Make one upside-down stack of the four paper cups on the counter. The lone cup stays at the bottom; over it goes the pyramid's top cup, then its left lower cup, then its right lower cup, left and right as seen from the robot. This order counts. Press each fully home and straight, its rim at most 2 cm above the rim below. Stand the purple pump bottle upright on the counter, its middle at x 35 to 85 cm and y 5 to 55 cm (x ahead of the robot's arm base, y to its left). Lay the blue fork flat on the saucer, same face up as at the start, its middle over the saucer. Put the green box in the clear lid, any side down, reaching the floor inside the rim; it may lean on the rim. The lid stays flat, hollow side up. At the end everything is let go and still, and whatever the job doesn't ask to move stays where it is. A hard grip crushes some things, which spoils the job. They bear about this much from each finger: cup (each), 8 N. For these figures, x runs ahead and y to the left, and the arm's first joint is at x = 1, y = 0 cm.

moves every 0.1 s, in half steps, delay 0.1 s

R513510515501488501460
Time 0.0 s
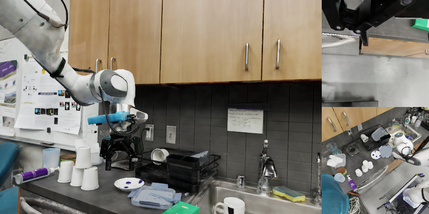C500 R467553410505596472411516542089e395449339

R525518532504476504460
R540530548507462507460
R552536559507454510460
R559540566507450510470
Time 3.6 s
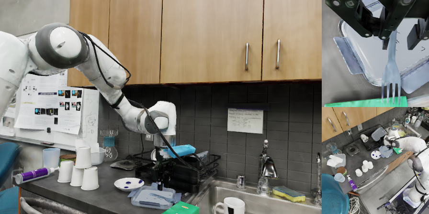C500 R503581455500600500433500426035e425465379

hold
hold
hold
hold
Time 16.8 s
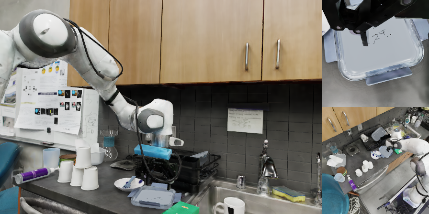C500 R500579444498600501411498545089e420460375

R561514450498514496500
R561516453498512496500
R565516454498512496500
R564518458500512494500
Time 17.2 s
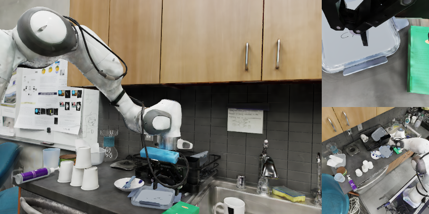C500 R507580435498600500414498551089e422460373

R558520467500510494500
R552520477501508496500
R545518484501508496500
R542518490500506494500
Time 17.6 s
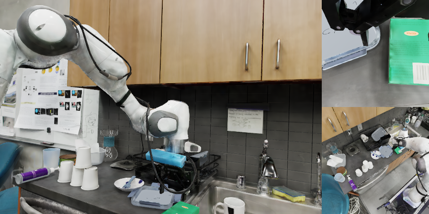C500 R512581429497600500417498555089e424461372

R541516494500504494500
R539514496500504494500
R541514497500504494500
R541514497500504494500
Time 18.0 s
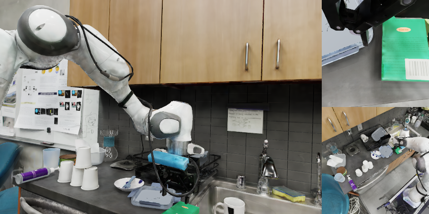C500 R514581426497600500418498557089e425461372

R542514499500504494500
R538512503500502494500
R536512506500502494500
R533510512500500494500
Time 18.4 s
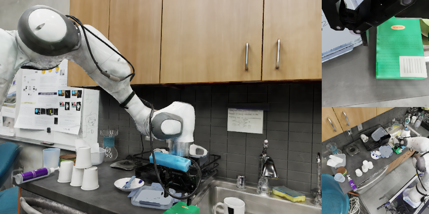C500 R515582425497600500419498558089e425461372

R532510513500500494500
R532510513500500494500
R530510512500500494500
R527510509
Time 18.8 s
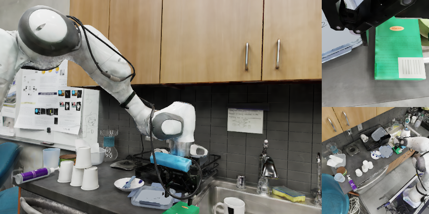C500 R517582425498600501419498558089e426462372

R519510506
R510506504
R503500503
R499496501
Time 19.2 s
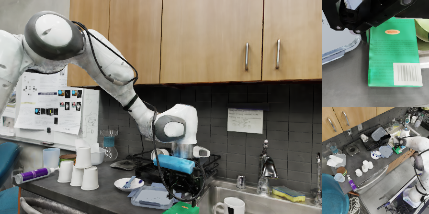C500 R519584426500600500419500558089e427463374

R496494502
R494496500
R493498499
R494498497
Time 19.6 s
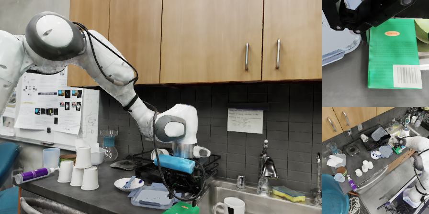C500 R520584427500600500419500558089e427463374

R494498497
R494498497
R494498497
R494498497
R494514497
R493528499
R493532499500502500500
R499536501
R503538503
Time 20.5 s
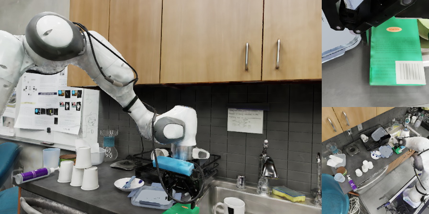C500 R518586426499600500419499559089e427464375

R504536504
R506530505
R504528507
R504528507
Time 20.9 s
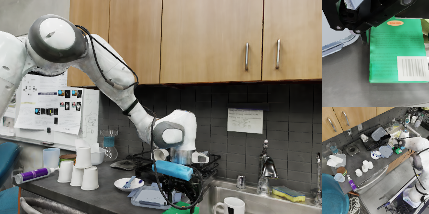C500 R518589425499600500420499560089e428465376

R504528507
R504530507
R504526507
R504520507
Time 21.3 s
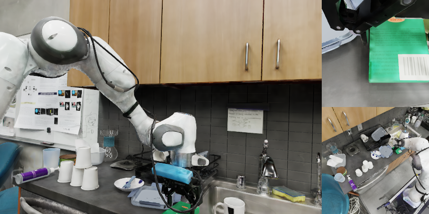C500 R518592425499600500420500560089e429465377

R504516507
R504512507
R504510507
R504508504
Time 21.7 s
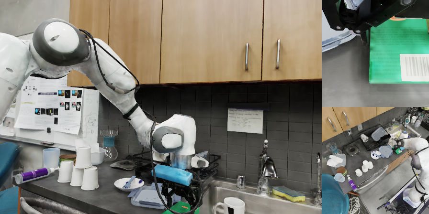C500 R518593426500600500419500559089e429466377

R504504501
R506500500
R503498500
R503498503
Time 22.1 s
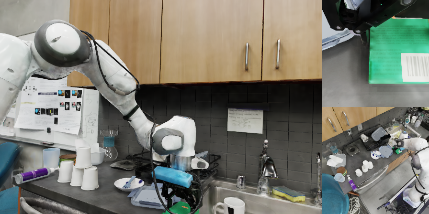C500 R518594426500600500419500559089e430466378

R502498504
hold
hold
hold
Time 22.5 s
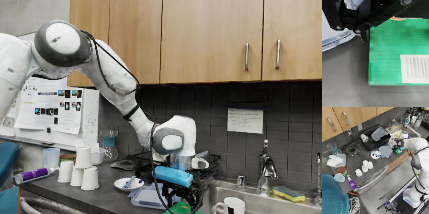C500 R519594427500600500419500559089e430466378

hold
hold
R500500497499500501460
R500500497499500501460
R499500499499500501460
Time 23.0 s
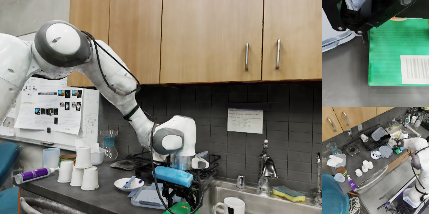C500 R519593427500600501419500559076e430466378

R497502497499500501460
R496502496499500501460
R496502496499500501460
R496502496
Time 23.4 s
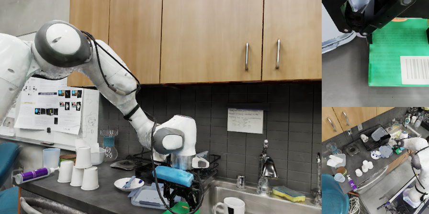C500 R519593427500600500419500559076e430466378

R497502497
R497502497
R497502497
R497462500
R494424503
R483416527499490499490
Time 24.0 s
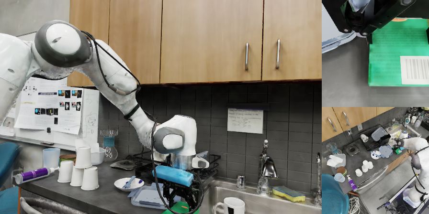C500 R518592427498600500419498559076e429466377

R469414551501482496490
R456426568500476494490
R461448554500480494490
R459466555500478494490
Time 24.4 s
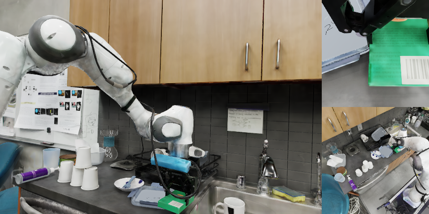C500 R513584435498600500414498551076e426464377

R460476558500476494490
R454478567501472496490
R464476556501476496490
R464476562500474494490
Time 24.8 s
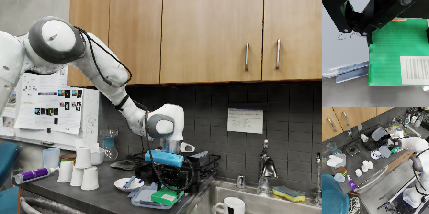C500 R506583444497600500409498542076e424464378

R464476565500472494490
R459478574500470494490
R469480559500476494490
R474492558500478494490
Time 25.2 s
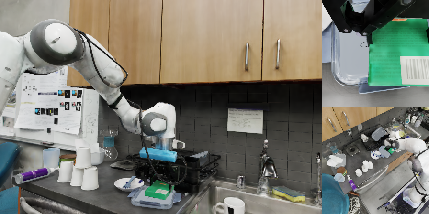C500 R498582454497600500405497530076e422464380

R479500552500478494490
R491502539500482494490
R498510528500488494490
R506518520500492494490
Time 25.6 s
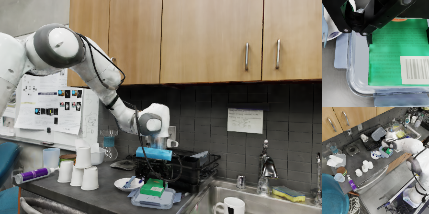C500 R494584459497600500403497522076e422465382

R512524514501494493490
R515524514501496493490
R516520515503496491490
R515510516503496491490
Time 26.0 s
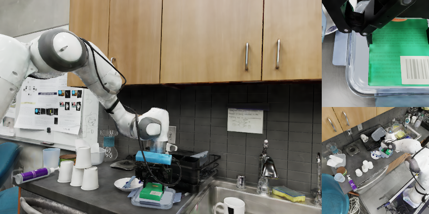C500 R493589459496600498402497521076e423467384

R515506516505496491490
R515504516505496491490
R515504516505498491490
R513506515504498493490
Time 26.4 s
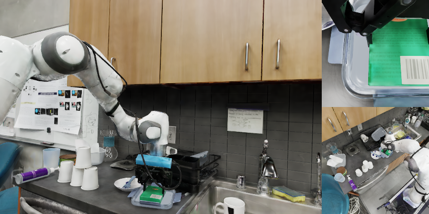C500 R494592459497600498402497521076e424468385

R512506514504498493490
R512500514504498493490
R512496517505498494490
R510496515505498494490
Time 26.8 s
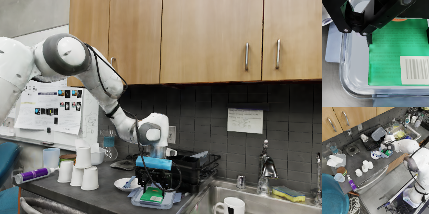C500 R494593459497600498402497521076e424469386

R510496515505498494490
R510496515505498494490
R510496515505498494490
R510494512505498494490
R507494507
R504494501
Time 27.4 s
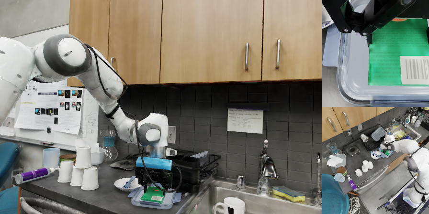C500 R495593461499600500402499520076e424469386

R503496497
R501496496
R498496496
R498496496
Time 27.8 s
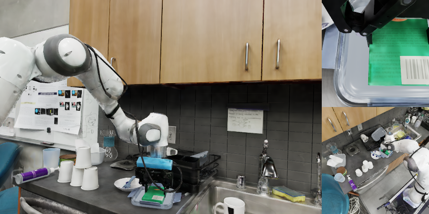C500 R496593461500600501402499520076e424469386

R497498497
R497498497
R497496497
R497496497
R497496497
R497496497
R497498497500500500514
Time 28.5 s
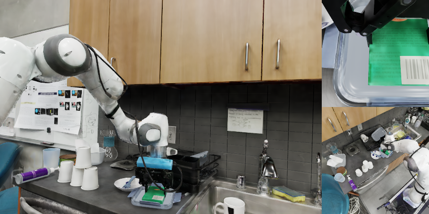C500 R496593461500600500402500520076e424469386

R497498497499500501513
R497500497499500501513
R497500497499500501506
hold
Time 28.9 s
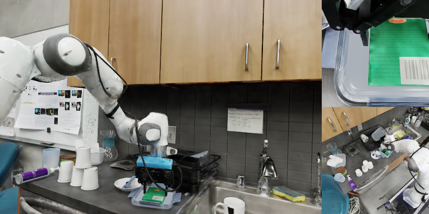C500 R496592461500600501402500520089e424468386

R497502497
R497502497
hold
hold
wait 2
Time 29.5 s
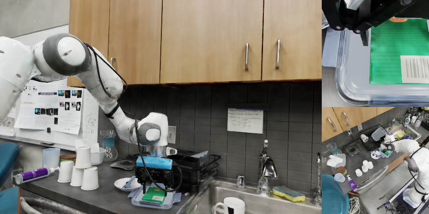C500 R495592461499600500402499519089e424468385

R499462501
R496424504500496500500
R479402511501480499500
R461394518501466499500
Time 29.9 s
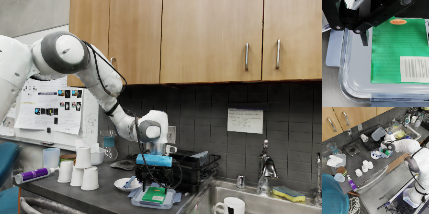C500 R494586461499600499401499517089e422466383

R444416522501454499500
R434440523500448500500
R431460521500446500500
R431470518500444500500
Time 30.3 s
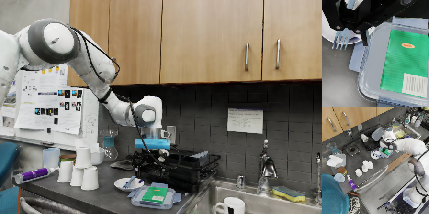C500 R486574465500600500400500493089e418461378

R433472516500444500500
R434470515500442500500
R434466515500442500500
R435466516501444499500
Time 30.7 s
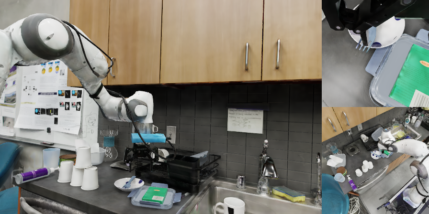C500 R476569468500600499406499466089e415459376

R435464516503444500500
R434466518501444501500
R434466518500444500500
R434466518500442500500
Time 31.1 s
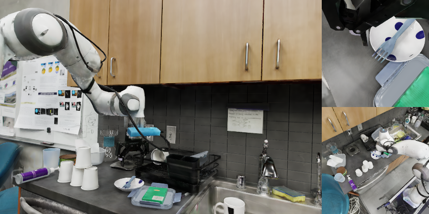C500 R467564471500600499419499441089e411457373

R436466519501442499500
R436466519501442501500
R436466519501444501500
R436466519501444501500
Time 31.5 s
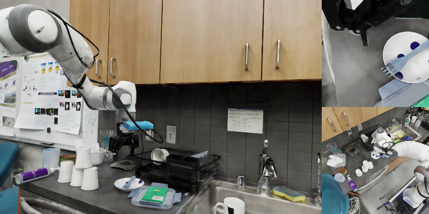C500 R457558473500600499439499421089e408456371

R437466521503444500500
R436466522503444500500
R437466523501444501500
R437464523501442501500
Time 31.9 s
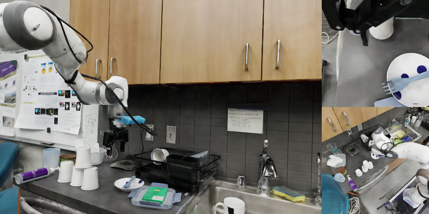C500 R447553476500600499463499407089e405454369

R437464526501442501500
R437464529501444501500
R435466532501444501500
R433468533501444501500
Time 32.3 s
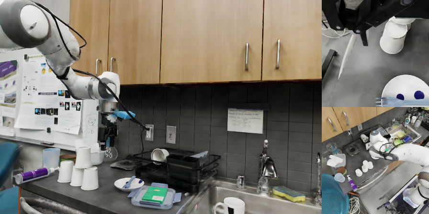C500 R437548478500600499491499400089e403454367

R429470535501442501477
R428474536501442501477
R423476538501442501479
R419480540501444501490
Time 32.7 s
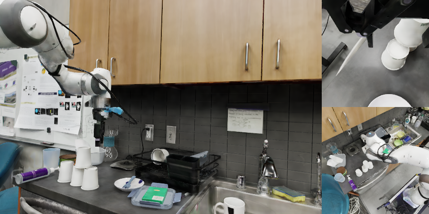C500 R426544482501600499519499402066e401453367

R415484541501444501500
R412488544501444501500
R410494547500444503500
R408500548500444503500
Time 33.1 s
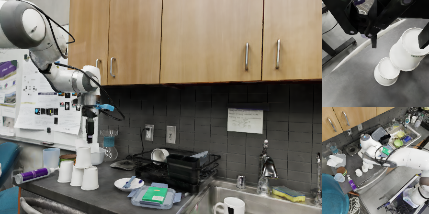C500 R413542485501600500546499411065e399453368

R432504543500458503500
R432510546499462504500
R428514548499462504500
R432514549499464504500
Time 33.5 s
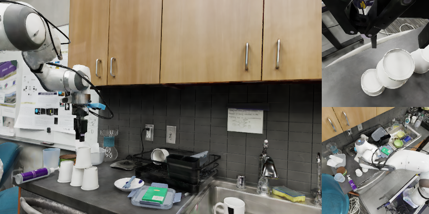C500 R402542488502600500563499423065e397454370

R423522551499466504500
R417528551497466506500
R410532553497466506500
R431528548497474506500
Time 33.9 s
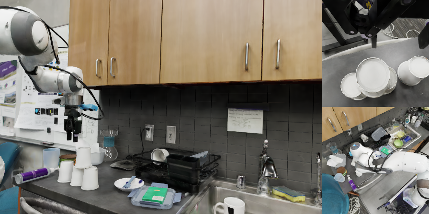C500 R390544492502600499575498434065e396456374

R431534548497480506500
R431540548496484507500
R421548549496484507500
R435542546496486507500
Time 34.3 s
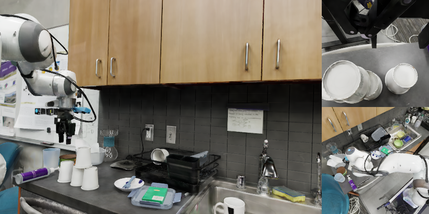C500 R380548495501600498581498441065e396458379

R431546548497488506500
R428550548497490506500
R423554551496492507500
R432548546497494506500
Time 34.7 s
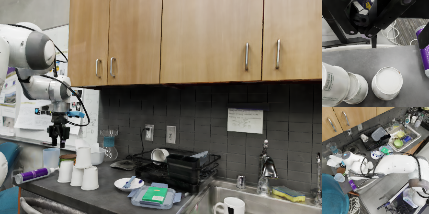C500 R371554498500600496585498447065e395462385

R436546545497498506500
R445542542497498506500
R449538540
R455534537
